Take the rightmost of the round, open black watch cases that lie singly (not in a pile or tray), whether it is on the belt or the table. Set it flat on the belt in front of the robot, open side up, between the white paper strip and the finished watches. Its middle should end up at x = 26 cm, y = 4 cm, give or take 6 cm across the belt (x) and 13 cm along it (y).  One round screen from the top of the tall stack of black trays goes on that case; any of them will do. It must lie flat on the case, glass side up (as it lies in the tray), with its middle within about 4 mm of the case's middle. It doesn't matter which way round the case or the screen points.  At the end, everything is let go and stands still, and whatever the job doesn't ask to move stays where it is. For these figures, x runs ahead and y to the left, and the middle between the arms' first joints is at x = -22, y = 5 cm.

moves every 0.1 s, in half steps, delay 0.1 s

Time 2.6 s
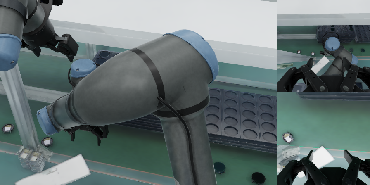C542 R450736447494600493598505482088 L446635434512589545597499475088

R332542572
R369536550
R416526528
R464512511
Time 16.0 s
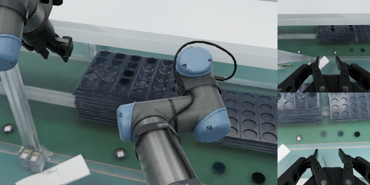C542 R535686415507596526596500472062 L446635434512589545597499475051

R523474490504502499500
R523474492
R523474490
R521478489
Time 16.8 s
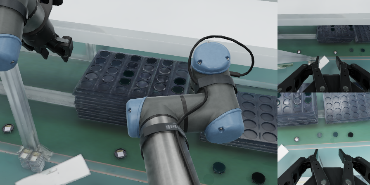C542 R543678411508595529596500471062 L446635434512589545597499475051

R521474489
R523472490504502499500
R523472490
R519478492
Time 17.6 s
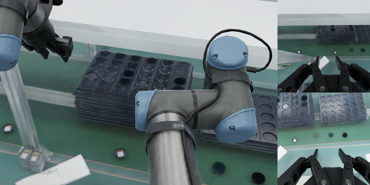C542 R551671408510595531595500469062 L446635434512589545597499475051

R523474490
R523474490504502499500
R523472490
R517480492
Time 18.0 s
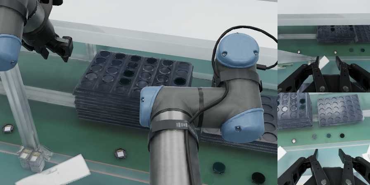C542 R555667406511594532595500468062 L446635434512589545597499475051

R515480491504500501500
R517480492
R523474490504502499500
R523474490
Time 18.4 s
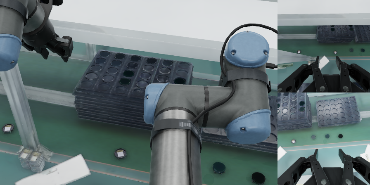C542 R558664404511594534595500468062 L446635434512589545597499475051

R523476490502502499500
R521476489
R519480491504502499500
R514484493
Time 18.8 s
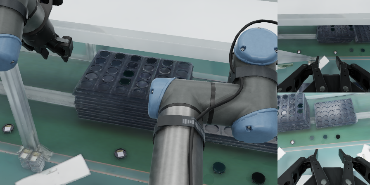C542 R562660402512593534594500467062 L446635434512589545597499475051

R514484495
R512486495
R512484495
R512486495502500499500
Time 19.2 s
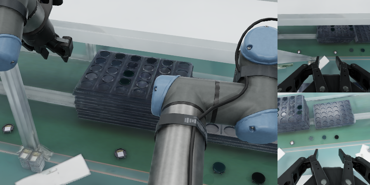C542 R564658401513593535594500466062 L446635434512589545597499475051

R512486495
R509488496
R509488496
R507490498502502501500
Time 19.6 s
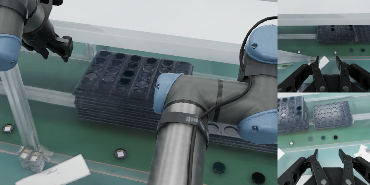C542 R566656400513592536594500466062 L446635434512589545597499475051

R507490496
R507490498
R507490498
R507490498
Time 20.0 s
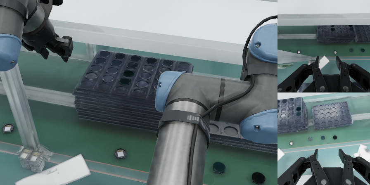C542 R568655400513592536594500466062 L446635434512589545597499475051

R505492497
R504492499
R502494499502500499500
R504494499
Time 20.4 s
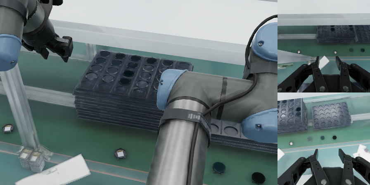C542 R568654399513592536594500466062 L446635434512589545597499475051

R505492497
R505494497
R504492499
R504492499
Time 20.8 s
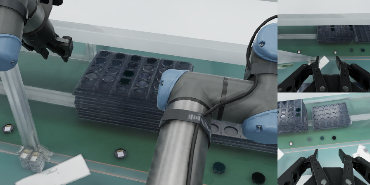C542 R569654399514592537594500466062 L446635434512589545597499475051

R504492499
R504494499
R502494499
R502496499
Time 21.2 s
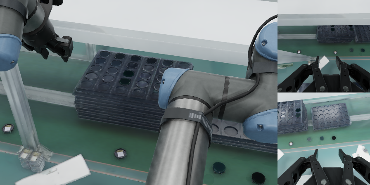C542 R570653399514592537594500466062 L446635434512589545597499475051

R500496500
R500496500
R500496500
R500496500
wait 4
L501504502
L501514511498496501500
L504532524497490503500
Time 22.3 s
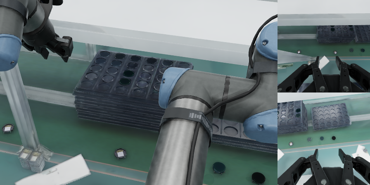C542 R570653398514592537594500466062 L446636435512589545597499475051

L509550537494484507500
L515566545496480509500
L524578550496476509500
L532590550499472512500
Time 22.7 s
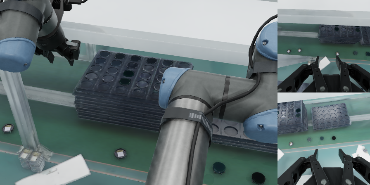C542 R570653398514592537594500466062 L448645441504590543599503485051

L543600549503470513500
L552606545507468514500
L561610537511468513500
L568610526517468513500
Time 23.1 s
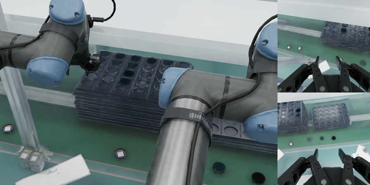C542 R570653398514592537594500466062 L456662450489589545599510504051

L574610511522470512500
L575604499527472509500
L574598486529476508500
L568588477532480504500
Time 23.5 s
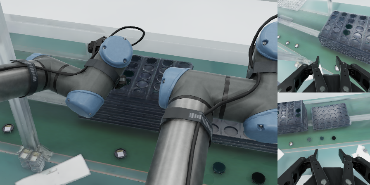C542 R570653398514592537594500466062 L470682452474581553596515525051

L564578469532482502500
L555566465533484500500
L547554465530488497500
L536542466526492496500
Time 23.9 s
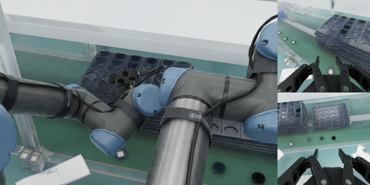C542 R570653398514592537594500466062 L482696446466567566592509539051

L526530474518496496500
L515520483511496499500
L506510493
hold
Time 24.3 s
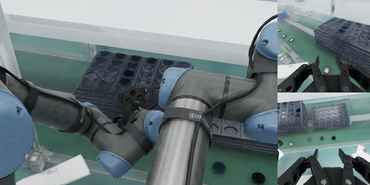C542 R570653398514592537594500466062 L485700442465562571591504541051

hold
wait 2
L508500525
L523506593
L534516685498498499500
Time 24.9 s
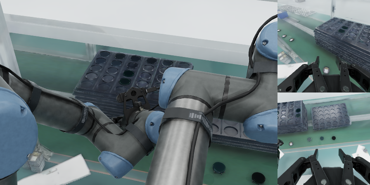C542 R570653398514592537594500466062 L486701445465561571591504542051

L525532757
L498544781
L474548756502500501500
L468536678
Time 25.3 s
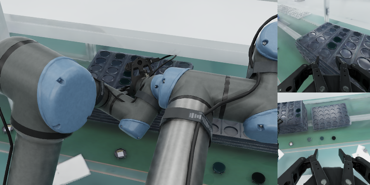C542 R570653398514592537594500466062 L489706488465562570590504543051

L481520582
L493506519
hold
hold
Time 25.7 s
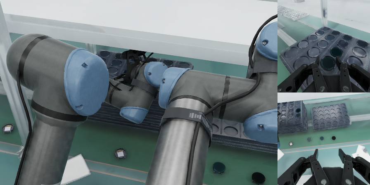C542 R570653398514592537594500466062 L486710505465561571590503542051

hold
L500508500
L501514502
L501518502
L501516502
L499510502
L499508502
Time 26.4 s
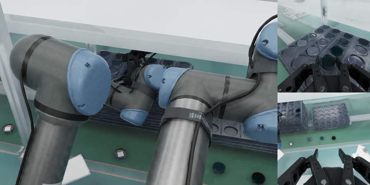C542 R570653398514592537594500466062 L486712505464561571590503542051

L499504502
L500504500
L500504500
L500504500
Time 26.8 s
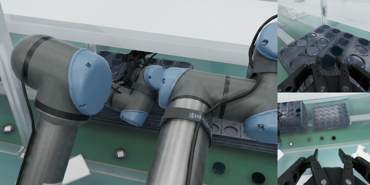C542 R570653398514592537594500466062 L486713505465561571590503542051

L500504500499500502484
L500504500499500502484
L500504500500502500485
L501506498498502499492
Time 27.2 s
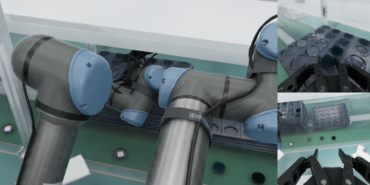C542 R570653398514592537594500466062 L486713505464561571590504543044

L501506498498500499492
L501506498498500501492
L501506498
L501506498
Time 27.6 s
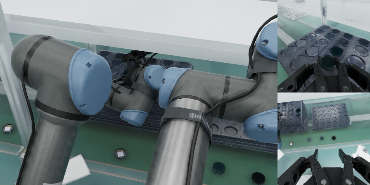C542 R570653398514592537594500466062 L486713505465561571591503542044

L501506498
L501506498
L501492498
L501478498
L495462480
L493452465
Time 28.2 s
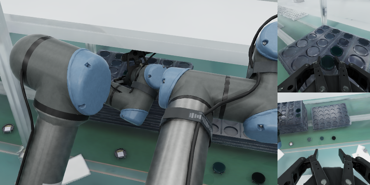C542 R570653398514592537594500466062 L486711505464561571591504542044

L494466469
L497484487
hold
hold
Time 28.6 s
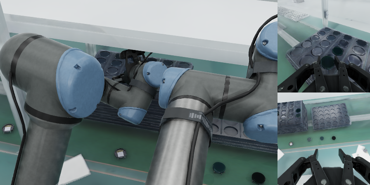C542 R570653398514592537594500466062 L485706501465561571591504542044

L502498461
L505498377
L500498304
L495496317
L491498400
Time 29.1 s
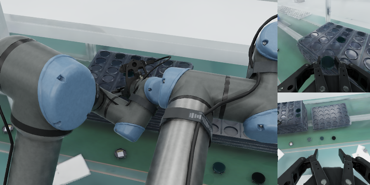C542 R570653398514592537594500466062 L485706478464561571591504542044

L497498472
hold
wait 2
L507524483
L521584435502500499490
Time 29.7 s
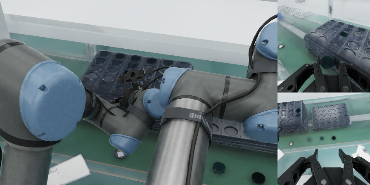C542 R570653398514592537594500466062 L484706470465561571591504542044

L529654373505500497490
L520688329509500498490
L499670330509500498490
L489612377507502498490
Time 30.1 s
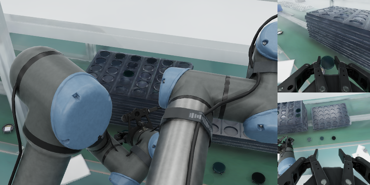C542 R570653398514592537594500466062 L488732448465559573591501542044

L491552442
L498512485
hold
hold
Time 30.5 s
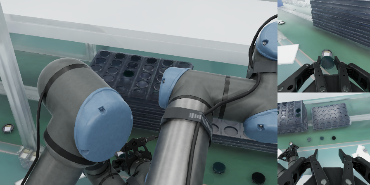C542 R570653398514592537594500466062 L487742437466558574591500541044

hold
hold
L492508521
L476522558
L469530572
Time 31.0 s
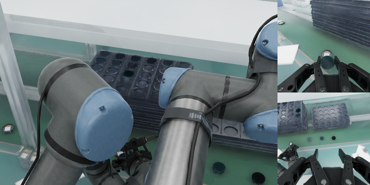C542 R570653398514592537594500466062 L486742439467557575591499541043

L477522548
L492510514
hold
hold
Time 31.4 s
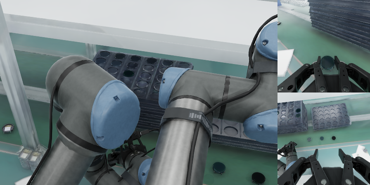C542 R570653398514592537594500466062 L483745446466558575591499541043

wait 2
L500502500499500502514
L500500500499500502513
L500500500500500500513
hold
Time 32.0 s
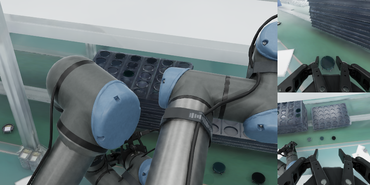C542 R570653398514592537594500466062 L483746446466558574591500541055

hold
hold
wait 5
L500484500500500500506
L500468500500500500506
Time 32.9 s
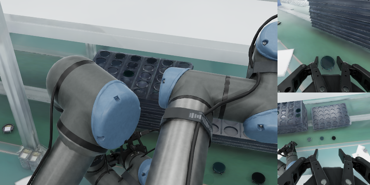C542 R570653398514592537594500466062 L483745446466558574591500541057

L505440489500500500505
L510426478
L516420469
L517428467
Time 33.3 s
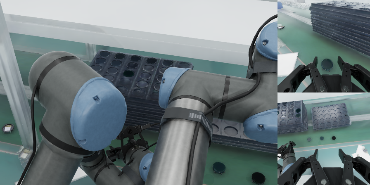C542 R570653398514592537594500466062 L484735444466558574591500541062

L510458478
L504482491
hold
hold
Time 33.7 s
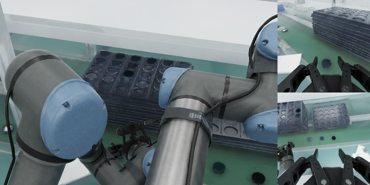C542 R570653398514592537594500466062 L485728441466558575591500541062

hold
hold
hold
hold
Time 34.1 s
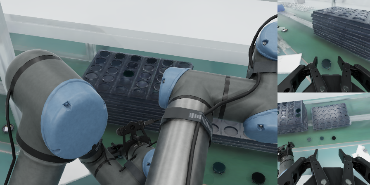C542 R570653398514592537594500466062 L485728441466558575591500541062

hold
hold
hold
hold
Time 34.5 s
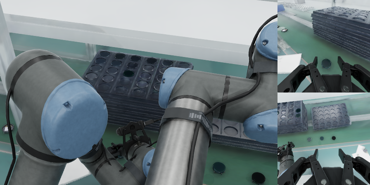C542 R570653398514592537594500466062 L485728441466558575591500541062

hold
hold
hold
hold
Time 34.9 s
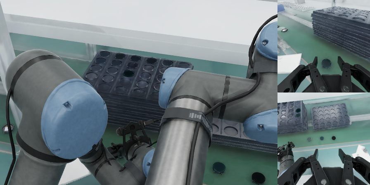C542 R570653398514592537594500466062 L485728441466558575591500541062

done
